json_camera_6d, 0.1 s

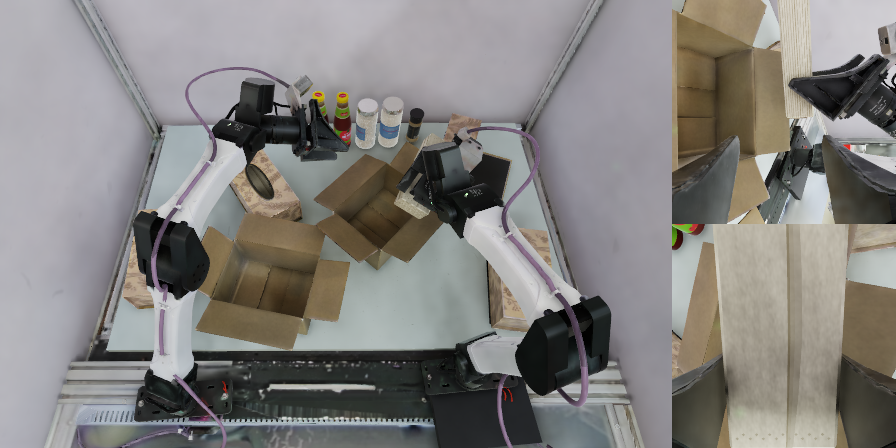R 186 -77 895, 4 -33 94, 85 50 14, 70. L 2 -160 868, 93 -3 37, 36 -11 -93, 59. Camera 951, -1 -50 -86
{"right": {"position": [0.186, -0.077, 0.895], "rotation": [0.517, -0.799, -0.307, 0.855, 0.500, 0.139], "gripper": 0.070}, "left": {"position": [0.002, -0.160, 0.868], "rotation": [-0.071, -0.993, 0.092, 0.363, -0.111, -0.925], "gripper": 0.059}}

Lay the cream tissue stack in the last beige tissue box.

{"right": {"position": [0.221, -0.089, 0.891], "rotation": [0.492, -0.826, -0.276, 0.870, 0.466, 0.158], "gripper": 0.064}, "left": {"position": [-0.003, -0.158, 0.876], "rotation": [-0.065, -0.992, 0.110, 0.378, -0.126, -0.917], "gripper": 0.060}}
